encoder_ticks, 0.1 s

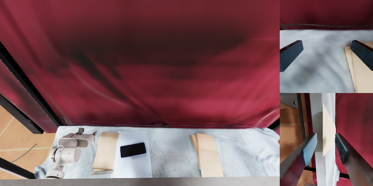R joints -108 67 1 -45 -101 89 70, 141 -397 22, 95 18 -24, 25 -4 97, 34. L joints -81 -112 93 -97 20 43 4, 495 343 72, 70 -4 -71, -5 -100 0, 94. Torso joints 36. Base. Camera 57 -2 865, 71 0 -70, -1 -100 -1
824,2810,2056,1533,895,3057,2846,34,1131,771,3107,948,2273,2538,2090,94,36,0,0,2048

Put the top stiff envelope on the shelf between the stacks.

823,2822,2059,1561,891,3063,2860,35,1131,771,3107,948,2273,2538,2090,94,36,0,0,2048
